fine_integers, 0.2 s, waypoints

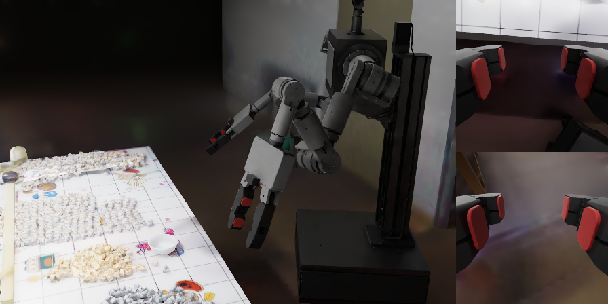R 701 -421 -41, 74 -3 -68, 0 -100 5, 106. L 465 718 86, 30 18 -94, 44 -90 -3, 106. Base. Head 0 21. Camera 392 2103 855, 8 -94 -34, -100 -9 0
70095,-42084,-4134,28383,326,12482,10600,46521,71777,8588,-29162,-6757,-5112,10600,0,0,0,-1,3628

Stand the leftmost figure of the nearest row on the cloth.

70107,-42088,-4124,28372,346,12462,10600,46512,71788,8589,-29158,-6734,-5121,10600,959,-90,-188,0,3627
